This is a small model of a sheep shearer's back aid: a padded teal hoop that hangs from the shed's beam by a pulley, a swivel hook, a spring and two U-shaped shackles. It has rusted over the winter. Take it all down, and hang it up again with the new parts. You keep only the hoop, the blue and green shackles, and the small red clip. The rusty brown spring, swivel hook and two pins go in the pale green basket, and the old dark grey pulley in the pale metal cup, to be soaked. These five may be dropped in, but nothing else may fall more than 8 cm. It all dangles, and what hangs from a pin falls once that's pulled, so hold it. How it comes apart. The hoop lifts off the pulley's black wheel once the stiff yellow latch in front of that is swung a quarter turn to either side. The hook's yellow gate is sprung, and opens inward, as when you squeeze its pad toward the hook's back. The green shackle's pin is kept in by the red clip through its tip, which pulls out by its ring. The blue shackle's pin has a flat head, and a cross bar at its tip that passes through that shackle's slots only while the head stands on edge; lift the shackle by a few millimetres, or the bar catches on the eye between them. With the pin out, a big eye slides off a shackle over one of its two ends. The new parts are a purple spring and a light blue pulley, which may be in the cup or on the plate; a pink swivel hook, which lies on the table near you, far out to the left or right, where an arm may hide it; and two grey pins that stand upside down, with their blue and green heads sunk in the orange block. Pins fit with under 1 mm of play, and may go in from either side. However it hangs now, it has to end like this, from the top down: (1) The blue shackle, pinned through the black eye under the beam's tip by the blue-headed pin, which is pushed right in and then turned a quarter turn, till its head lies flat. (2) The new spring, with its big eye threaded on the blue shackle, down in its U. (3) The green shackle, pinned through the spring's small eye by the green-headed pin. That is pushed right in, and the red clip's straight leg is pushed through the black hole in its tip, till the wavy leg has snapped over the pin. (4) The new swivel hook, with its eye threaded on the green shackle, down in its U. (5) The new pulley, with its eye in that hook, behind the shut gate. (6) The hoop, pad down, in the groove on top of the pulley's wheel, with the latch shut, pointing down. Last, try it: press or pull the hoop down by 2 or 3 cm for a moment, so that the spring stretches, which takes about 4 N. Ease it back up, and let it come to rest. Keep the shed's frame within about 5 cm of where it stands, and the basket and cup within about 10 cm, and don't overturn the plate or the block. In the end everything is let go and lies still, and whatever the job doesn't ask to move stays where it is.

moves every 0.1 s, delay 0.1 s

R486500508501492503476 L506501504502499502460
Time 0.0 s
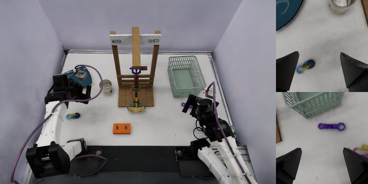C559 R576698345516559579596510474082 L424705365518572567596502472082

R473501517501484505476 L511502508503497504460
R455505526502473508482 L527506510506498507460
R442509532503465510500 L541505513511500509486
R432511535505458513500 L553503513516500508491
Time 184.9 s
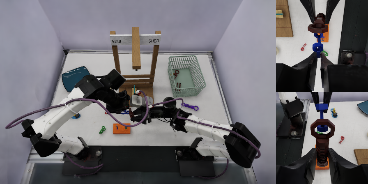C559 R493692329401511503503500600021 L480684329546589501504499400006

L494502499501502498495
L495502500
L498501500
hold
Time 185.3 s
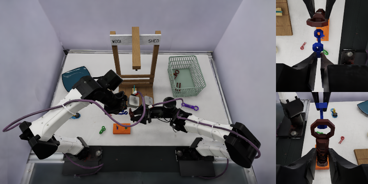C559 R493692329401511503503500600021 L478685329546589501504500400006

hold
hold
R505501500
R511501500499500500490
R519502512498506499490
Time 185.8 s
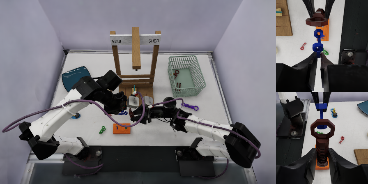C559 R494691330401510504504499600021 L478685329547588501503500400006

R525505523496511497490
R532512537493518494490
R537518546491522493490
R541519558489528492490
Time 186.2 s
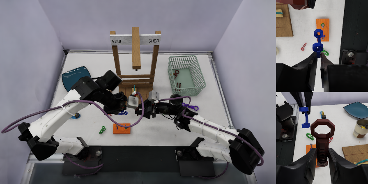C559 R502688340402509519519498598021 L478685329548588501502500400006

R543516565489532493490
R545513569489534493490
R548509571490535494490
R553511570490536495490
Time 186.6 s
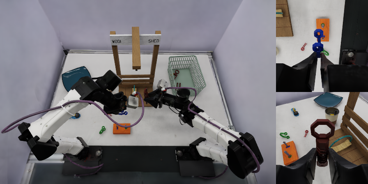C559 R515688360414514549549500587021 L478685329548588501502500400006

R557512568489537495490
R560511563490536496490
R563508562491536497490
R566506559492536498490
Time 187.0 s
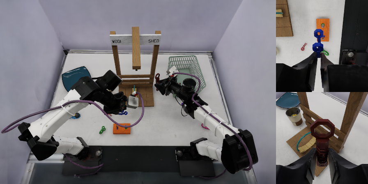C559 R532687381437519575577500564021 L478685329548588501502500400006

R568506557492535498490
R571507553493534498490
R573507551493534499490
R570509545494531499490
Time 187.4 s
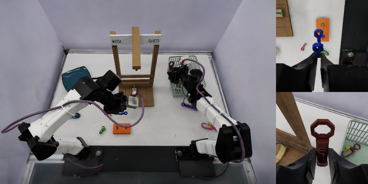C559 R552685398466522591594499535021 L478685329548588501502500400006

R565511540494529499490
R555512532494524499490
R547513526494521499490
R536513517494515500490
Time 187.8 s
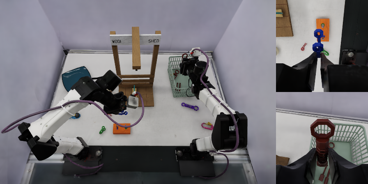C559 R569685409490525596599497511021 L478685329548588501502500400006

R527513512495512500490
R517513506495508501490
R510513503496505501490
R506512501496503502490
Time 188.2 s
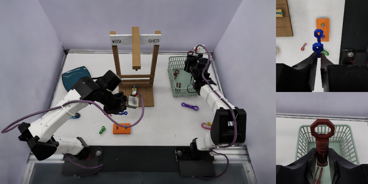C559 R575685412498526597600496503021 L478685329548588501502500400006

R505512500496503502490
R505512500496502502490
R504512500497502502490
R503511500497502502490
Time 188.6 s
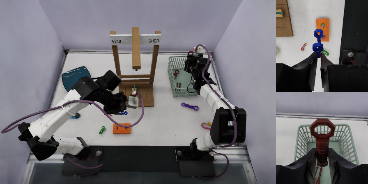C559 R576686412499527596600496502021 L478685329548588501502500400006

R502508500498501501490
R500505499
R500503499
R500502499
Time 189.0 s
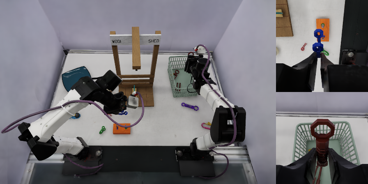C559 R576687413500529596600497501021 L478685329548588501502500400006

R500502499
R500502499
R500502499
R500502499
R500502499
R500502499
R500502499
R500502499
R500502499
R500505501501500500490
R500507502502500500490
R500516503503500500490
R500522505504500500490
R500531505504500500490
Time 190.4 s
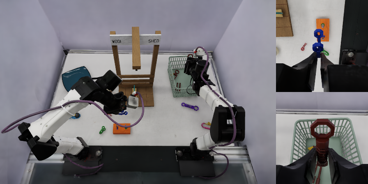C559 R576693412500530595600497501021 L478685329548588501502500400006

R500535505504500500490
R500532505505500500490
R500527505506500500490
R500518506506500500490
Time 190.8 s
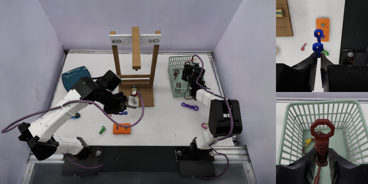C559 R576710411500534594600497501021 L478685329548588501502500400006

R500513506506500500490
R500505506506500500490
R500502505505500500490
R500498505505500500490
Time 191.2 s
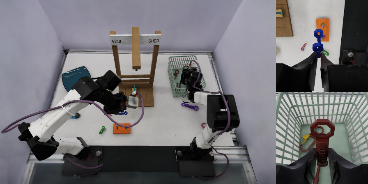C559 R576716411500533594600497501021 L478685329548588501502500400006

R500495505505500500490
R500494504504500500490
R500494503503500500490
R500495503
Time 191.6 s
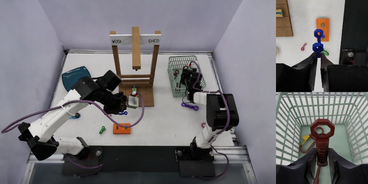C559 R576716411500531595600497501021 L478685329548588501502500400006

R500495503
R500496503
R500497502
R500498501
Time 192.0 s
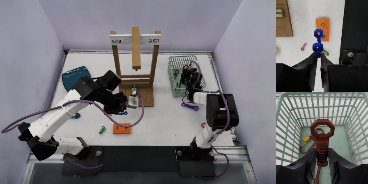C559 R576715412500530596600497501021 L478685329548588501502500400006

hold
hold
hold
R500500500500500500519
R500500500500500500519
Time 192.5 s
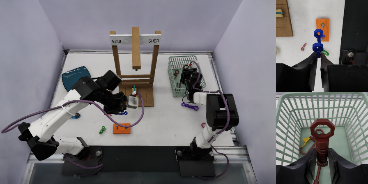C559 R576715412500529596600497501021 L478685329548588501502500400006

R500500500500500500519
hold
hold
hold
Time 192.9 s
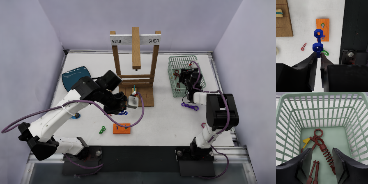C559 R576715412500529596600497501039 L478685329548588501502500400006

hold
R500502500
R500503499499500500500
R500500498
R500496496498500500500
R499490493497500500500
R498484490496499501500
R497474486494498504500
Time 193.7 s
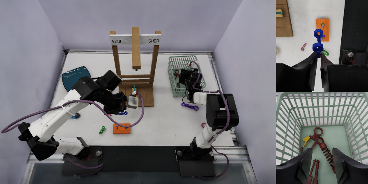C559 R576716411500532595600497501039 L478685329548588501502500400006

R497466484494497508500
R495464481491496514500
R492466479488496520500
R489474473483496527500
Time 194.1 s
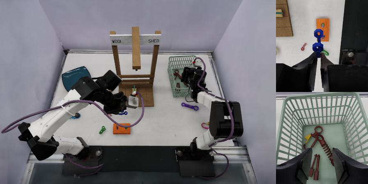C559 R578706407498536593600505500039 L478685329548588501502500400006

R487481468479496533500
R485487463476499539500
R483490460474501543500
R480491457472505544500
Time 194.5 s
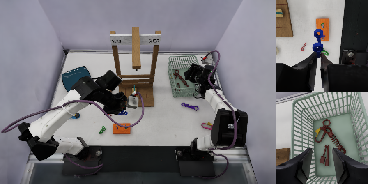C559 R579701400487549586594534494039 L478685329548588501502500400006

R479490456471508545500
R479490454470511542500
R481490452469513540500
R483496450467516536500
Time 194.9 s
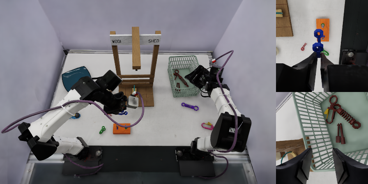C559 R578701390476563574573562471039 L478685329548588501502500400006

R486500448465517532500
R489510449462520526500
R492516449461521521500
R497524453460524515500
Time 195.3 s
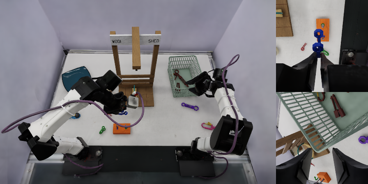C559 R576705378471577557549563439039 L478685329548588501502500400006

R502531457458526510500
R507537464458530505500
R510540469458533501500
R510537475462535498500
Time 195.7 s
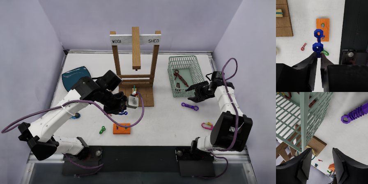C559 R579716369477592532525538411039 L478685329548588501502500400006

R509533480465537495500
R507526486470536493500
R507522489474535492500
R506515491479531492500
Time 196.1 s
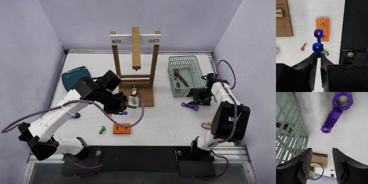C559 R581725367487598513498513401039 L478685329548588501502500400006

R506511491482527493500
R503506491486520494500
R501503491489515495500
R499500489491509497500
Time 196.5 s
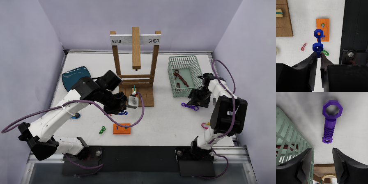C559 R584729368495600504473502404039 L478685329548588501502500400006

R497498489492505498500
R497498488493502499500
R496498488493501499500
R495498487493500500500
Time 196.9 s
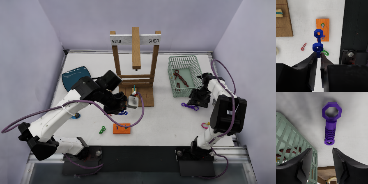C559 R584730368497600503469502405039 L478685329548588501502500400006

R495498488493500500500
R497499489494500500500
R498500491495500500500
R499501493497500500500
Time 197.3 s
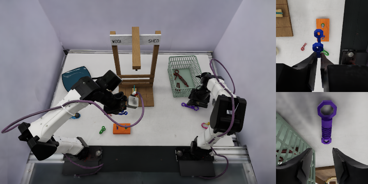C559 R583729366497600498469497405039 L478685329548588501502500400006

R500500496
hold
hold
hold
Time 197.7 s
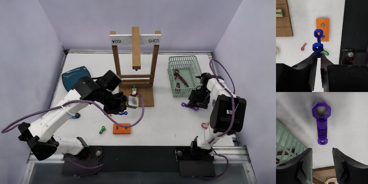C559 R583729365497600496469496405039 L478685329548588501502500400006

hold
R500501502
R500501502
R499504502501499500500
R499507502502498500500
R499511502
R498516501
R498521498
R498525497
R498525497
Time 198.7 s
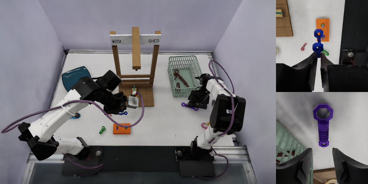C559 R583732365497600497469496405039 L478685329548588501502500400006

R499523498500499501500
R499519499
R499517499
R498514498
